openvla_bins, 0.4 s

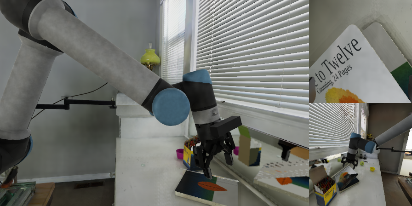R 197 200 545, 27 96 9, -85 28 -45, 85. Camera 354, 2 -99 -12

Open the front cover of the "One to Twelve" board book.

130 116 137 122 103 127 255
